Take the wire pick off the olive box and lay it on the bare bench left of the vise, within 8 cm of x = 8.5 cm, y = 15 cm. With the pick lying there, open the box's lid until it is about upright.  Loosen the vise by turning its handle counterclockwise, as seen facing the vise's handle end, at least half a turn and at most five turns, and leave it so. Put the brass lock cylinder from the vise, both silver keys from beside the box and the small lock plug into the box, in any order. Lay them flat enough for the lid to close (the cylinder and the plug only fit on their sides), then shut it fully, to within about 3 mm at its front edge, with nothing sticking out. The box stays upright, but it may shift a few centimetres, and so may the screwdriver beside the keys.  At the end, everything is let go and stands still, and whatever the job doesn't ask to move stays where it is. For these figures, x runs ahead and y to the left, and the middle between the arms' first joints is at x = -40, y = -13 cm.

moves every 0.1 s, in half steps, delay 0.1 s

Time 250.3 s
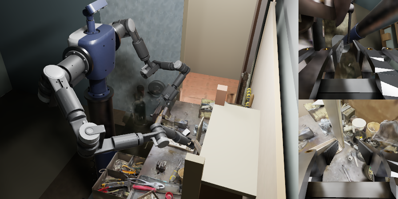C534 R555756526562567542556500417051e434687448 L506782631444578474420456541025e503736712

R516498528
R516500528
R514500524
R514500524
R516498526
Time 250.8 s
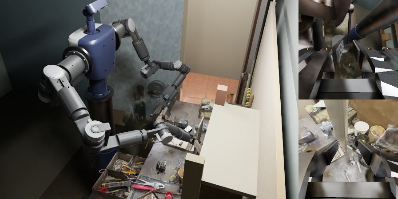C534 R559756532562566542556500417051e439688452 L506782631444578474420456541025e503736712

R516498528
R516500528
R514500526
R497500521
R482502517
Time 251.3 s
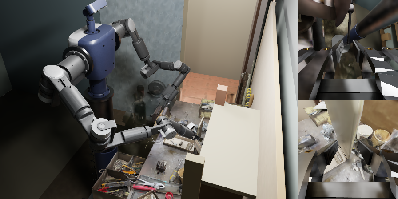C534 R563756538562566542555500417051e443688456 L506782631444578474420456541025e503736712

R476504514
R474506514
R477506510
R479506509
R477510508
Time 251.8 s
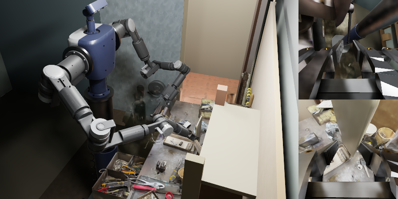C534 R557756541562566542555500417051e442688455 L506782631444578474420456541025e503736712

R473512508
R473512510
R479510507
R480512503
R476516500
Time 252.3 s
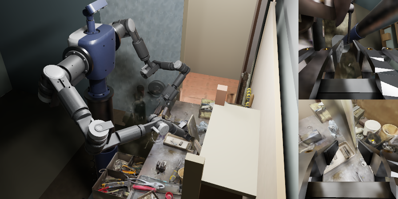C534 R552759543562566541555500417051e439688453 L506782631444578474420456541025e503736712

R473518498
R475518496
R475518496
R475516496
R477520497
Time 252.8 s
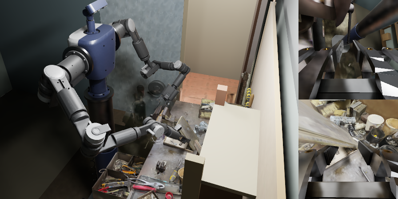C534 R546763542562566541555500417051e436690451 L506782631444578474420456541025e503736712

R480524499
R480524501
R480524501
R480524499
R482524499
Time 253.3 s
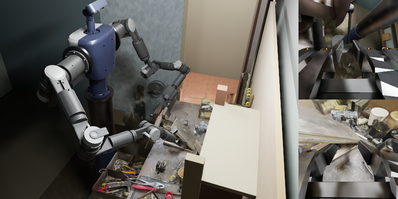C534 R541768542562566541555500417051e433693450 L506782631444578474420456541025e503736712

R486524500
R486528502
R486530502
R488530500
R488528500
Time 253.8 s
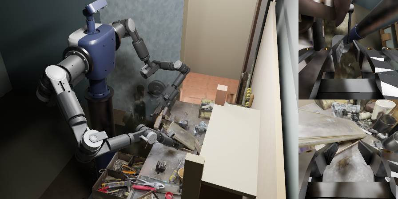C534 R538774543562566542556500417051e430696450 L506782631444578474420456541025e503736712

R492518501
R491516493
R489518483
R487522480
R489522479
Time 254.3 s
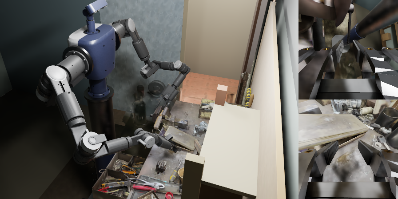C534 R535779541562566542556500417051e428698449 L506782631444578474420456541025e503736712

R489520481
R492500485
R494482489
R496476499500500500469
R496476511500500500469
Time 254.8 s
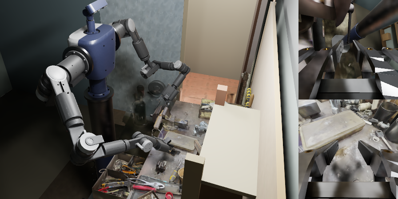C534 R533780538562566542555500417046e425697447 L506782631444578474420456541025e503736712

R495476517500500500479
R495474517
R495474517500500498505
R496478515
R503488520
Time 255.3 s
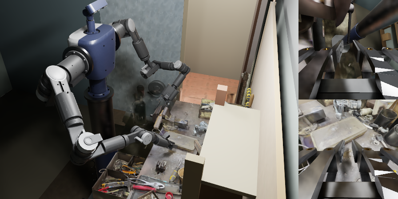C534 R531775541562567541555500417019e426696447 L506782631444578474420456541025e503736712

R510496525e522498511
R510498529e525500516
R512498528
R512500528
R513500530
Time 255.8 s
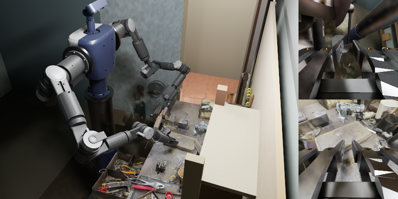C534 R533773547562566542556500417019e430697450 L506782631444578474420456541025e503736712

R511500531
R508498523
R504510516
R506522511
R504526512
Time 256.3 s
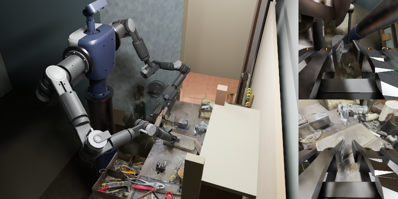C534 R536775552562566541556500417019e433700454 L506782631444578474420456541025e503736712

R501516508
R498506502
R498492498
R499480496
R499474492500500500540
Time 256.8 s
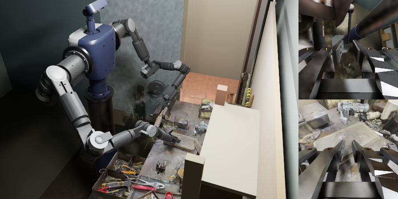C534 R536776553562566542555500417019e434701455 L506782631444578474420456541025e503736712

R496474488500500500540
R496474486500500500540
R496472486500500500526
R496472484500500500515
R496472486500500500507e500470484
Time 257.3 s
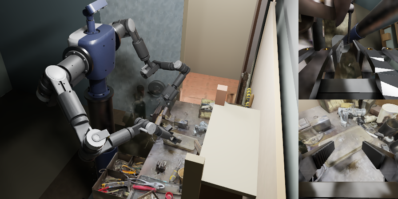C534 R535769551562566542555501417070e433697452 L506782631444578474420456541025e503736712

R496474486e500468484
R499484492
R501496496
hold
hold
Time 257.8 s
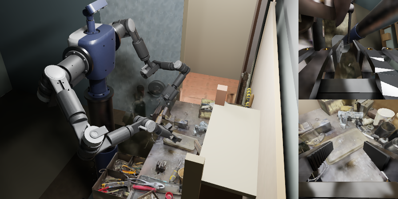C534 R534766549562566542555500417073e433692450 L506782631444578474420456541025e503736712

hold
hold
hold
hold
hold
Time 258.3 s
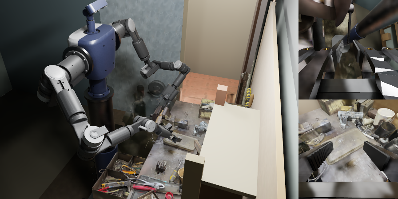C534 R534766549562567542555501417073e433692450 L506782631444578474420456541025e503736712

hold
hold
hold
hold
hold
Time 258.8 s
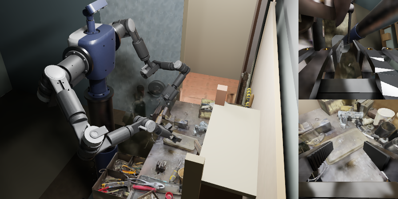C534 R534766549562567542555501417073e433692450 L506782631444578474420456541025e503736712

done
